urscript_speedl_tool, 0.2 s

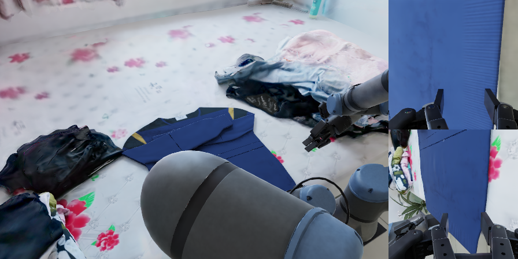R 428 756 770, -78 51 -36, 47 86 21, 43. L 202 791 501, -22 87 45, 35 50 -79, 52. Camera 866, 0 66 75, 100 0 0

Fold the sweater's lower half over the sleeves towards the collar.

speedl(in_tool([0.000, 0.000, 0.000, 0.00, 0.00, 0.00]), a=5) # right
rq_move(132) # right
speedl(in_tool([-0.100, 0.076, -0.018, 0.10, 0.08, 0.02]), a=5) # left
rq_move(103) # left
